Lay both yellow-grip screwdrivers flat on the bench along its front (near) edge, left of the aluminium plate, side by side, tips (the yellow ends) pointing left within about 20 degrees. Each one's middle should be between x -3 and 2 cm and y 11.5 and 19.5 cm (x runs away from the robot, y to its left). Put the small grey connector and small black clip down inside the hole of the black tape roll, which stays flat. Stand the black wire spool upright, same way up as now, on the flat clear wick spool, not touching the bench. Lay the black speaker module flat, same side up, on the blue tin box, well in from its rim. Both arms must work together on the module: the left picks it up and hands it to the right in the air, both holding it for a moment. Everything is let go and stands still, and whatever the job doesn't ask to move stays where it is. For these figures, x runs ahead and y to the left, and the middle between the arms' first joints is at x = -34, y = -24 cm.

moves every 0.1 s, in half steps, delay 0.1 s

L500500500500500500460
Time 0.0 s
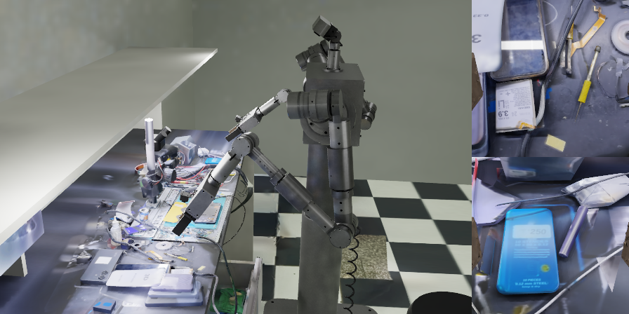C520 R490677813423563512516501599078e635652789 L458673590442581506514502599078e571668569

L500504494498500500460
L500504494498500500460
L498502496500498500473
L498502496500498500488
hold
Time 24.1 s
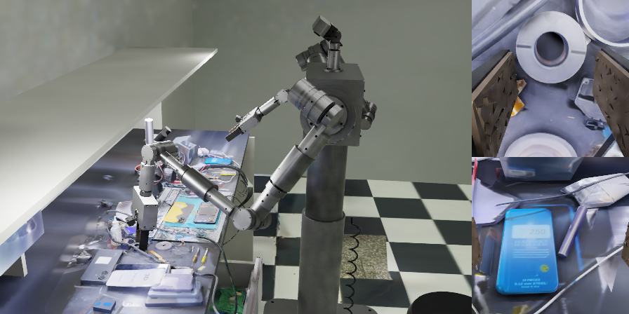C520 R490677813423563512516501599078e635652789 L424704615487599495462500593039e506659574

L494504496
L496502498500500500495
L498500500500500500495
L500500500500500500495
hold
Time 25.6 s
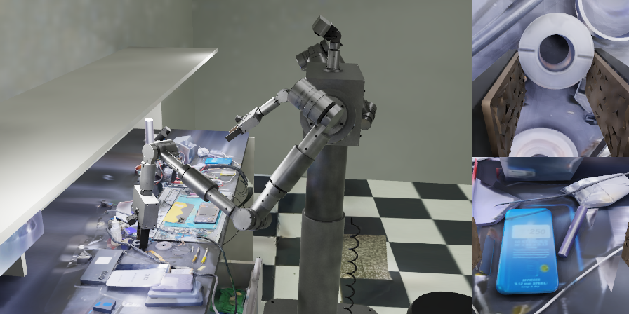C520 R490677813423563512516501599078e635652789 L425703616488599495462500593031e506659574

L504480504
L502480502
L500488500
hold
hold
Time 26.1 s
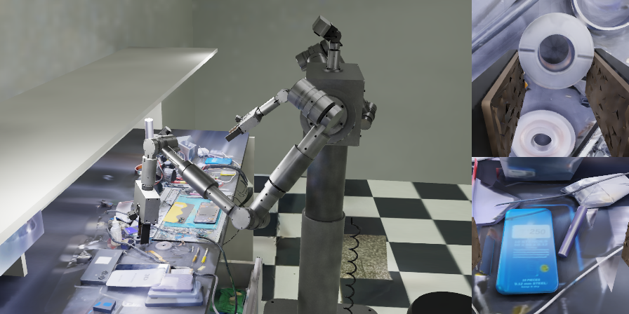C520 R490677813423563512516501599078e635652789 L426699616488599494463501593031e505659574

hold
L508500501500516500490
L516502503500532498490
L520504501500538498504
L520502501500538500500
L518502501500536500490
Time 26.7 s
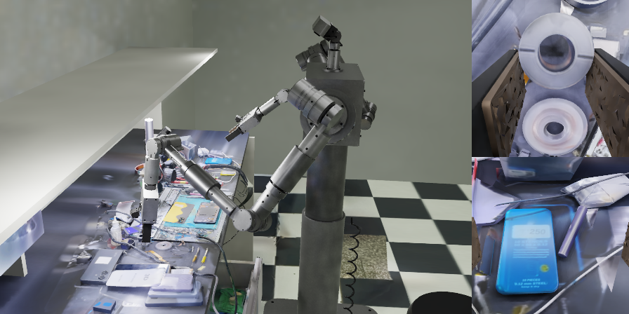C520 R490677813423563512516501599078e635652789 L429698617487599498485500599031e506659570

L518504501500536500490
L518504501500536500504
L520502501500538500500
L520502499500538500490
L518504499500536500504
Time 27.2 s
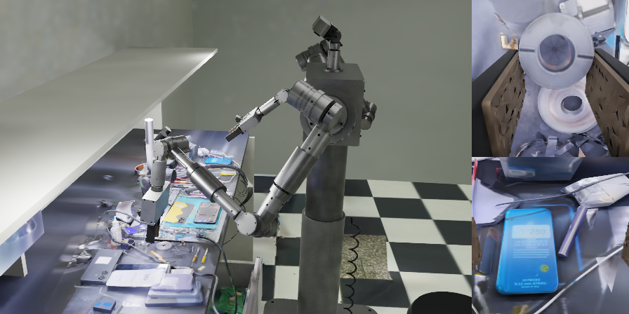C520 R490677813423563512516501599078e635652789 L434699617487599503521500598031e509658563

L518502501500536500500
L518502501500536500490
L520502501500538500490
L520502501500538498504
L518502501500536498500
